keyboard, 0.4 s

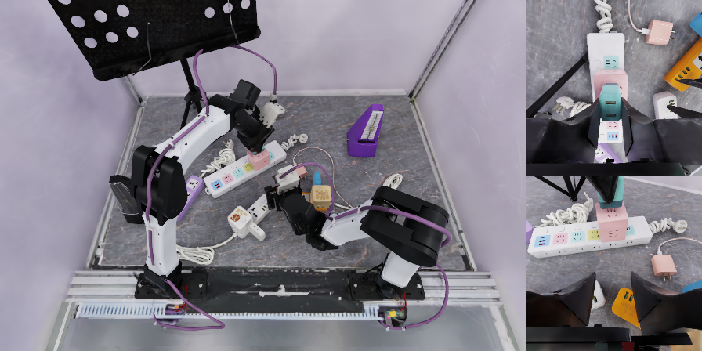R 16 767 394, -38 22 90, 92 -1 40, 56. L -40 718 516, 42 87 27, 54 0 -84, 26. Camera 850, -3 87 49, 100 3 0

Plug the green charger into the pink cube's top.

L> x13
